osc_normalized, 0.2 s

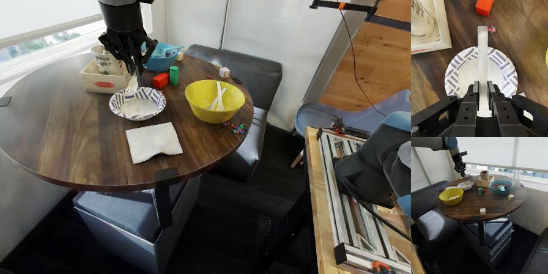R 682 98 132, 5 -21 -98, -98 -22 0, 10. Camera 379 510 357, 17 -73 -67, -94 -32 11

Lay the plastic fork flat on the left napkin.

[-0.197, 0.220, -0.158, 0.214, -0.002, -0.156, 0.99]
